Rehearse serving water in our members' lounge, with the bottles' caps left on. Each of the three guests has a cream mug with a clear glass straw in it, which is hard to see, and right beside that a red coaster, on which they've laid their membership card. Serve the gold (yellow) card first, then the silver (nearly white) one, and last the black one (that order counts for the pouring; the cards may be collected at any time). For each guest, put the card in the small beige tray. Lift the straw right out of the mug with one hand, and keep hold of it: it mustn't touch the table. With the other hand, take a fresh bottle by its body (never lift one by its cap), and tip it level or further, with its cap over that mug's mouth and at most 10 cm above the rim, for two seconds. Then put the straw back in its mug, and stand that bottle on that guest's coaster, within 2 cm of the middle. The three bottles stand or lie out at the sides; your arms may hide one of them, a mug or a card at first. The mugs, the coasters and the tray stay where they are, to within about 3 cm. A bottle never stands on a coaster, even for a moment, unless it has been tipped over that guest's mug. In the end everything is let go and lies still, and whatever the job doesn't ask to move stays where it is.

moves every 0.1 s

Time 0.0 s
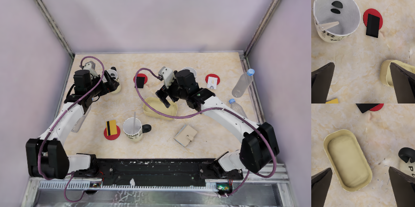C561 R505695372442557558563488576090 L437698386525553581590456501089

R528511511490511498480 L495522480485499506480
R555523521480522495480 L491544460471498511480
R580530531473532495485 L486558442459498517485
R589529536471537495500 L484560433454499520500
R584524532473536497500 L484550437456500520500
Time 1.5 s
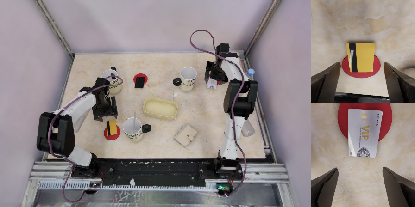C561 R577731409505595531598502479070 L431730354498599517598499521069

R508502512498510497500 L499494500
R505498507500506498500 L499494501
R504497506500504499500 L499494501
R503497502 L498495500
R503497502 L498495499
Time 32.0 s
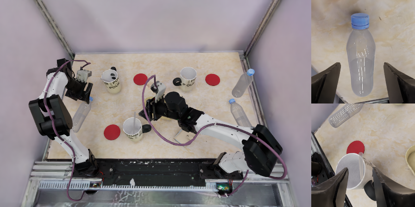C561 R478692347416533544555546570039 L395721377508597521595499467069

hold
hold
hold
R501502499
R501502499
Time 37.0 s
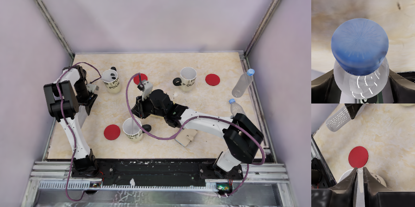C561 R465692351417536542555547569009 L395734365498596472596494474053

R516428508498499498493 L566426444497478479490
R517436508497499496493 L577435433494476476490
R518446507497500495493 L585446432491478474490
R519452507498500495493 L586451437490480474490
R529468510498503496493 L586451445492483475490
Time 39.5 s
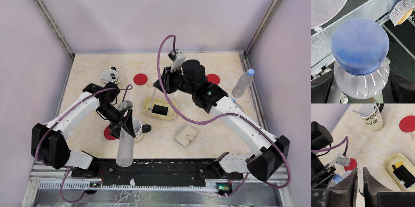C561 R494662363426534558567547558009 L468693313564564458574434512053

R500503501 L505490496496499494490
R499501500 L503492497497499496490
L501495497
L500497498
L499499498
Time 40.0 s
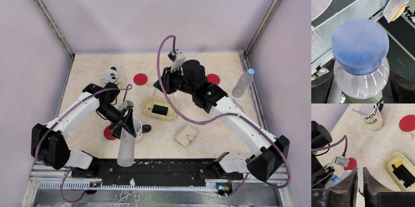C561 R494662363426534558567547558009 L469691313568560457571431515053

hold
hold
hold
hold
hold
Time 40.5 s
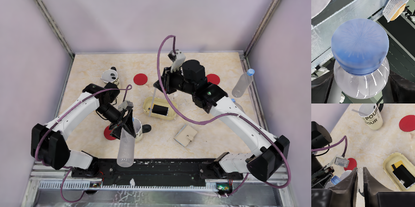C561 R494662363426534558567547558009 L469691312567560456571431516053

hold
hold
hold
hold
hold
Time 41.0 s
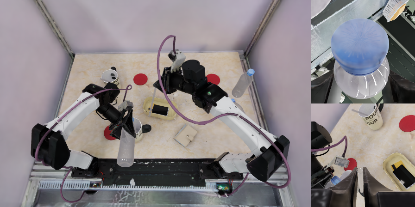C561 R494662363426534558567547558009 L469691312567560456571431516053

hold
hold
hold
hold
hold
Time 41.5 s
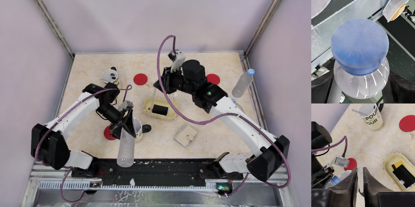C561 R494662363426534558567547558009 L469691312567560456571431516053

hold
hold
hold
hold
hold
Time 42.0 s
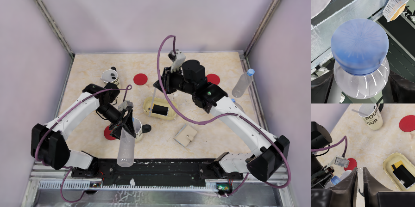C561 R494662363426534558567547558009 L469691312567560456571431516053

hold
hold
R473496493500494500493 L487504510517499501490
R445492485500488500493 L475508520533498501490
R424491479501484501493 L465508528548497501490
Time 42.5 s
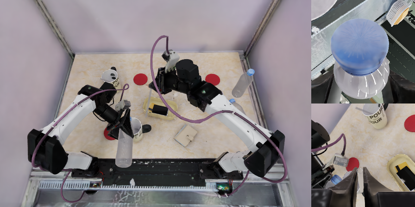C561 R489663363424535555565547559009 L467691313567563462571431511053

R419490475502483503493 L461508537556497501490
R445503482503489504493 L463507539557498503490
R468511491505496506493 L465507542555499505490
R488527494505501506493 L467505544554499506490
R498543494505503505493 L468502546554499507490
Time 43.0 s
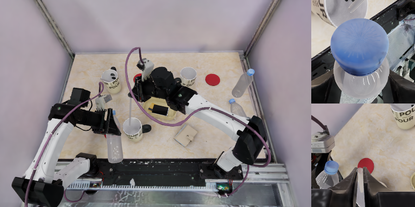C561 R466669356416534542554548570009 L453692320569572509572435475053

R500548489504502504493 L469498549556498509490
R499538488505501506493 L470493552558498510490
R496523490506501508493 L472489554559498511490
R494517491506501508493 L473485557560498511490
R495512493504501506493 L476484556558500511490
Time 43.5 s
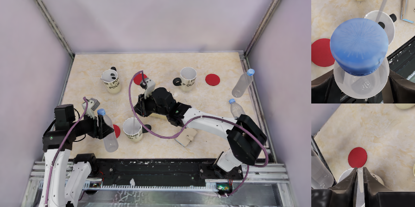C561 R467694351417535542555547569009 L442696329561557555579465449053

R495513495503500504493 L479482553555501511490
R496513496 L484483547548502510490
R498516496501500500493 L487482540542502510490
R499515495 L490484533534502508490
R499512495 L491487529528501507490
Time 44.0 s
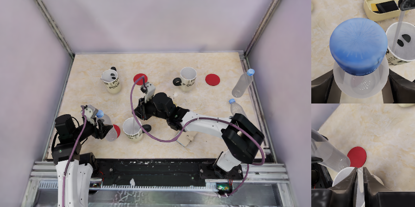C561 R467699350416533543554548569009 L439703337558539571580486442053

R499510495 L492489524522501506490
R499510495500500499493 L493490521518500506490
R499507496 L493486519516500506490
R500505496 L493484519516500506490
R500504497 L493481518516500506490
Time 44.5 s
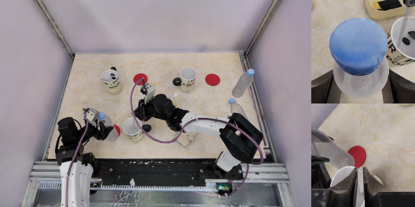C561 R466701350416533543554547570009 L438708338559537572580488441053

R500504497 L493480518516500506490
R501504497 L493478518516500506490
R501504497 L493477519516500506490
R501503497 L493477519516500506490
L493477519515500506490
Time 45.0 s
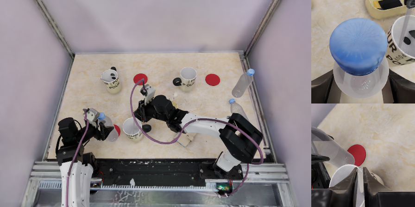C561 R466702349416534543554547570009 L438709338559537572580488441053

L493477519515500505490
L494478518515499505490
L494479516513499504490
L496481513512500504490
L497484511510500503490
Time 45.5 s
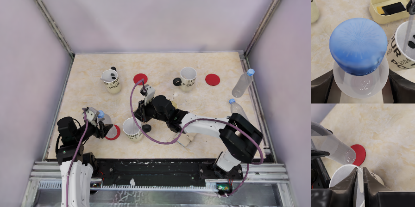C561 R466702349416534543554547569009 L437706341558533575580495440053

L497487508508499502490
L498490506506499502490
L499493503503499501490
L499496502
L499497501
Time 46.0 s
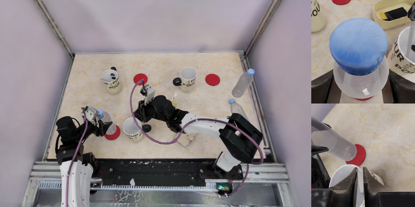C561 R466702349416534543555547569009 L437704342558529576580499440053

L499498500
hold
hold
hold
hold
